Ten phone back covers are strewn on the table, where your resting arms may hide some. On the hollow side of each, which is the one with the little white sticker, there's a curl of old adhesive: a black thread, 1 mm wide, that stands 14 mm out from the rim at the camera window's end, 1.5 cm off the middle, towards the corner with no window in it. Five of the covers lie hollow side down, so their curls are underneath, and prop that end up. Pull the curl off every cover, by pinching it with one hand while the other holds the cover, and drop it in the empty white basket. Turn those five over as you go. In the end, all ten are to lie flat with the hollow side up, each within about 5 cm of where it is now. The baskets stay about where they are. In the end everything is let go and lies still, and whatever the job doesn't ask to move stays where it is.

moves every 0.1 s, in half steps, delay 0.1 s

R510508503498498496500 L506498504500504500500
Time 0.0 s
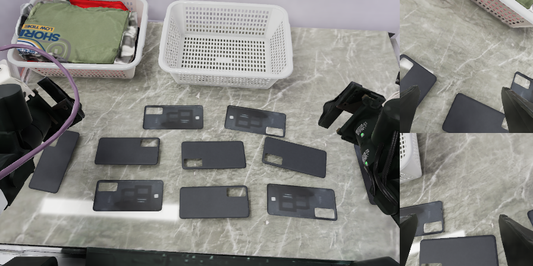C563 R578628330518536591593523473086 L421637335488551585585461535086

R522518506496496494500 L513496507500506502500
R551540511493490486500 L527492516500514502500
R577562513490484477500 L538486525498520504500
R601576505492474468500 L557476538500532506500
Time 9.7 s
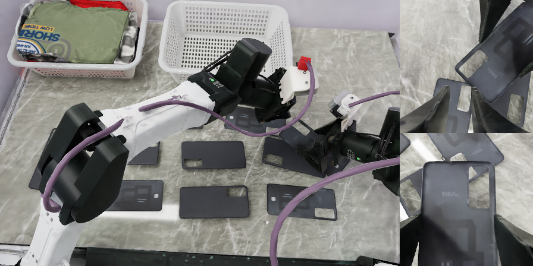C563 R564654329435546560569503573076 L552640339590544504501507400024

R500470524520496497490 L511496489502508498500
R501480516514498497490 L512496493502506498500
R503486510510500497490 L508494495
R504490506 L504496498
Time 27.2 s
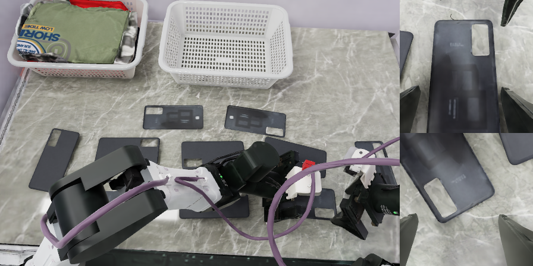C563 R578664292442575532558510581085 L558666295591539488489497401085

R506480536520498499500 L500496502
R506484524512500499500 L500496502
R505492512 L500496502
L500496502
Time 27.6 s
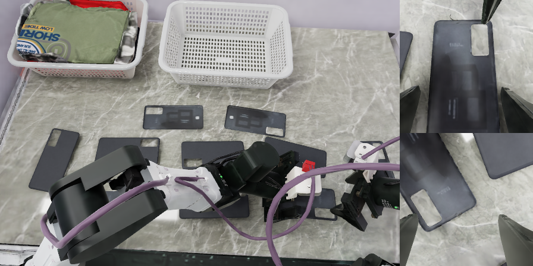C563 R579661297442571539557502582085 L558666295591539488488497401085

R500502496 L500496502
R500502494 L500496502
R502502494 L500496502
R500502494 L500496502
R500502496 L500496502
R502502496
R502502496
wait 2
L500500502
L500502502
L500510500
L498516500498498502500
L498518500
L496524500498498504500
L496530500
L496532500498498506500
L494536498496498506500
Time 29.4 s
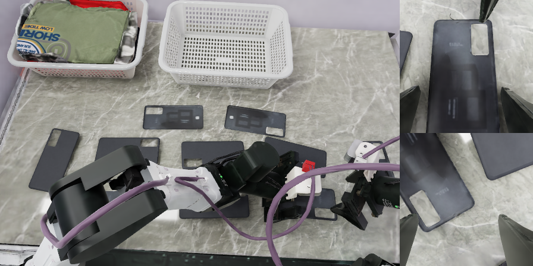C563 R579661297442571539557502582085 L558666295591540488488497401085

L494536498496498506500
L494536498496498506500
L496532498498498506500
L496530500
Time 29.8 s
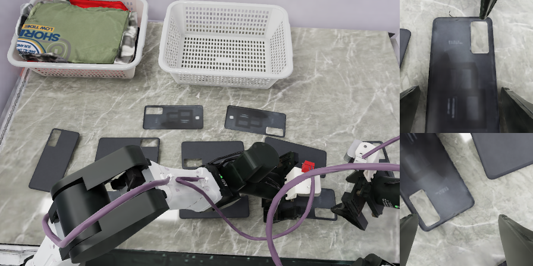C563 R579661297442572539557502582085 L558667295591540488488496401085

L496528500
L496528500
L496526500
L498516500
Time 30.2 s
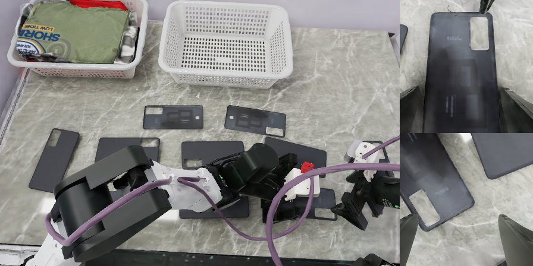C563 R579661297442572538557502582085 L557669295590541488488495401085

L498508500
L498506500
L498506500
L498506498
L498506498
L498506498
L498506498
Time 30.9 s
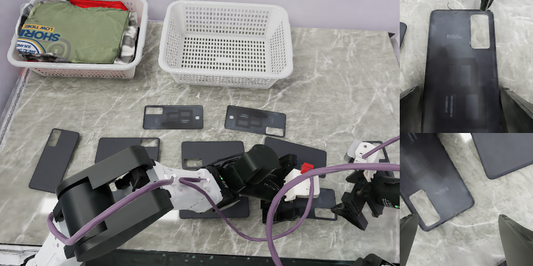C563 R579661297442572538557502582085 L557670295590542488489496401085

L498506498
L496506498
L496506498
R500506502 L496506498
R502510502 L496506498
R502518502500502502460 L496506498498502502478
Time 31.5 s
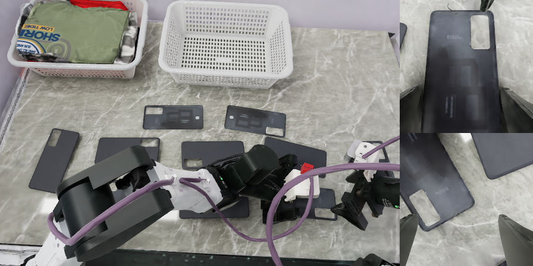C563 R579661297442572538557503582085 L557669295590541488489496401085

R502524500500502502460 L496506498498502502478
R500526500500502502460 L498506500498500502483
R498530496500502502477 L496506502500500502488
R496532494500500504481 L496506502500500502488
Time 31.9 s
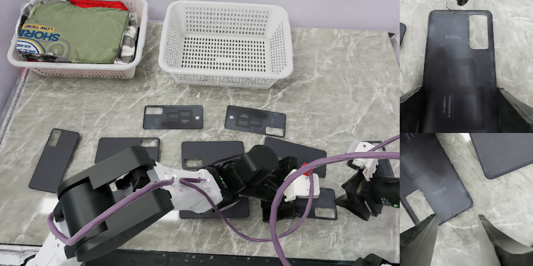C563 R579663298441572538557503582038 L557670295590541488489496401075

R496532494500500504492 L496506502500500502488
R496526494 L498506502
R496520496 L498506502
R494518496 L498506502
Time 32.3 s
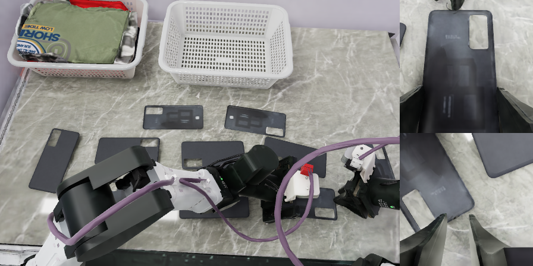C563 R579666298441572537558505582025 L557670295590541488489496401075

R494516494 L498506502
R491514493 L498506500
R491512493 L498506502
R491510493 L498506502
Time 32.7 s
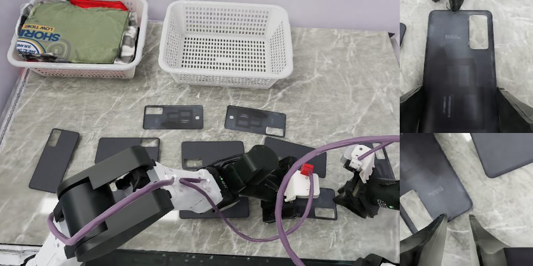C563 R580667298441572538558504582025 L557670295590541488489496401075

R491510493 L498506500
R491510493 L498504500
R493508492 L498504500
R496504498 L498504500
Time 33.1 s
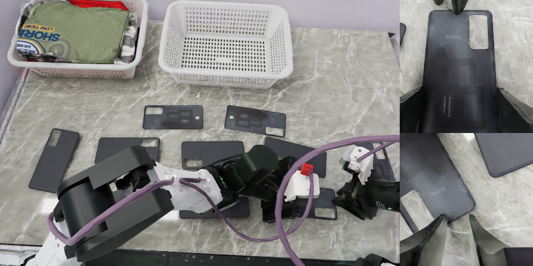C563 R579668297441572537558505582025 L557670295590541488489496401075

L498504500
R496498502 L498504500
L498504500
L498504500
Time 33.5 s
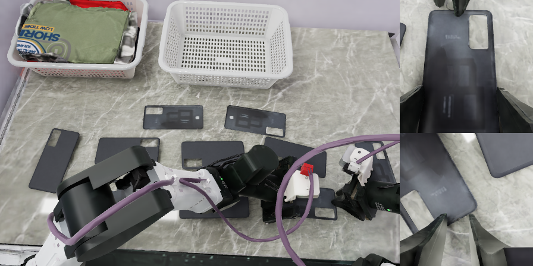C563 R579668297441571538557504582025 L557670295590541488489496401075

L498504500
L498504498
L498504498
L498504498
L498504500
L498504500
L498504500
L498504498
R500500500500500500475 L498504498
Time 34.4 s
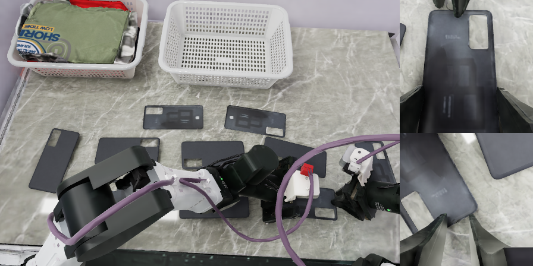C563 R579668297440571538557504582025 L557669295590541488488496401075

R502500500500500500475
R502500500500500500485
hold
hold
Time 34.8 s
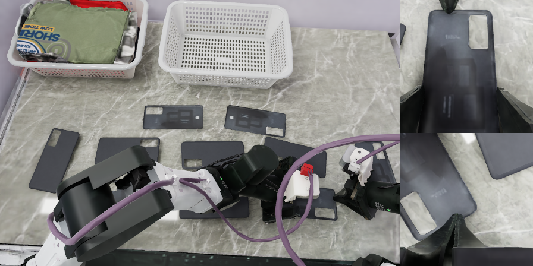C563 R579668297440571538557504582002 L557669295590541488488496401075

hold
R502500502
R502498504
R503490512506502500499
R503482520510502501499
R504466532518500501499
R505450544524500502499
R506432558532500504499
R507418570540498505499
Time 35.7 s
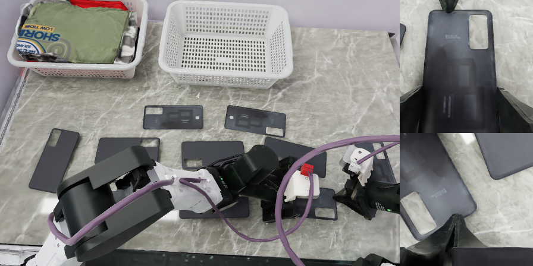C563 R579667297440570539557503582002 L557669295590541488488496401075

R507402580548498505499
R509406572546498503499
R510418555536498502499
R515422549530498502499
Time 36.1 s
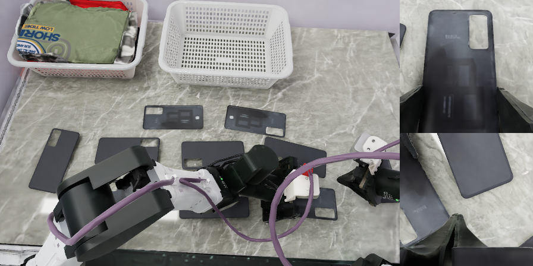C563 R579657306438561550556490582002 L557669295590541488488496401075

R521432543522498501499
R522444533516498501499
R513464519508498501499
R507478510
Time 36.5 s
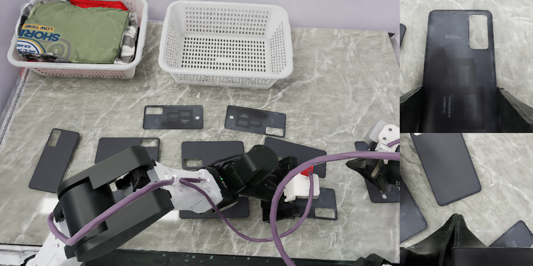C563 R582649311438555556556481581002 L557669295590541488488496401075

R502482506
R503482508
R505482510
R505484510
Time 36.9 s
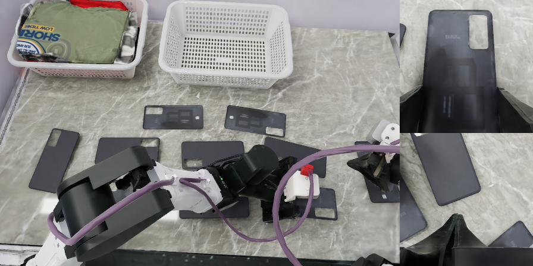C563 R582648311437555555556482581002 L557669295590541488488496401075

R505484510
R505486508
R502492504
hold
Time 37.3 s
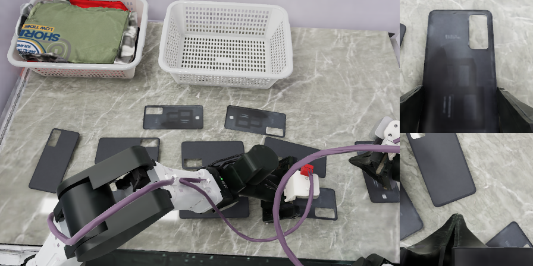C563 R583646312437554556556481581002 L557669295590541488488496401075

hold
hold
R503498512496500498499
R504494524494500496499
R510486557487504489499 L500502500498500500514
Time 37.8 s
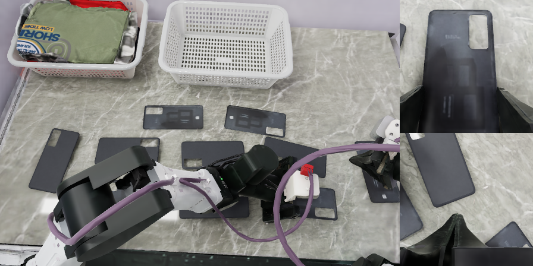C563 R583646313437554556556481581002 L557669295590541488488496401075

R514480583481508483499 L500502500498500500511
R510472622478518477499 L500502500498500500510
R512466648478530475499
R497462661484540477499 L500496498
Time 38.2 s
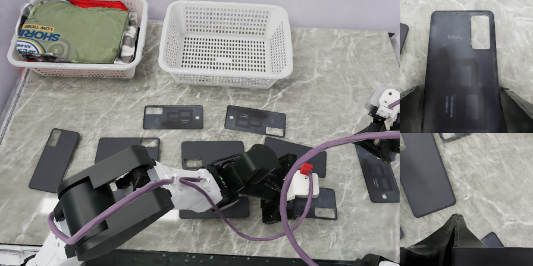C563 R582641326439560551554484583002 L557669295591541488489497401084

R487460665489546481499 L502490498500500500500
R469460660495552488499 L504468500502500496500
R455458659502554494499 L508446501503500492500
R434458653506556500499 L505418512505496486500
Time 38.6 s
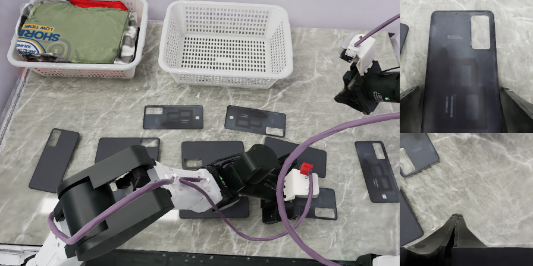C563 R576636349450568554562486577002 L557669295591541488489497401084

R420456650510556505499 L503390522507494481500
R403458641515556511499 L487370549507484481500
R395460633517556517499 L477350570506474478500
R382466620517554521499 L451338610502460476500
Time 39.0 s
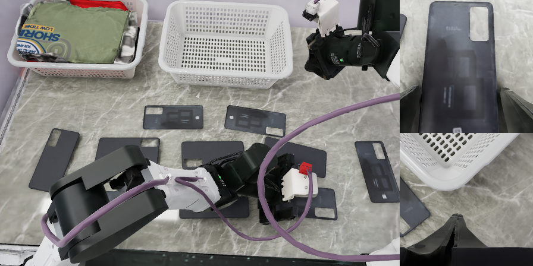C563 R561633368458567561575488565002 L554669296588545490491494401085

R373468615518552525499 L437330635502448472500
R369476601518550527499 L422332644500440472500
R368484591516548529499 L411340638498436472500
R389508580510544523499 L402350627496436472500
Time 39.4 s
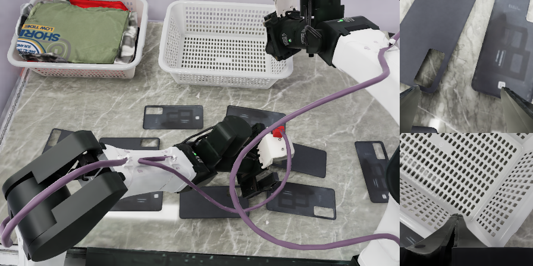C563 R539634381461563568585495553002 L539662314587549510516492402085

R409526574505538518499 L396354619496434472500
R446546568498532506499 L385356612498432472500
R472562560494526498499 L379358606500432472500
R491554543494522494499 L372362597502430470500
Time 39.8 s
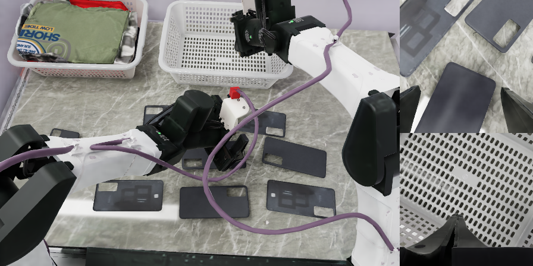C563 R524642390464563569590503544002 L518657330578553533547485413085

R498544528493518492499 L368366589504430470500
R501520516498514494540 L361374578506428470500
R499496514504512496540 L356378570508426469500
R497484512508512497540 L352380560510424469500
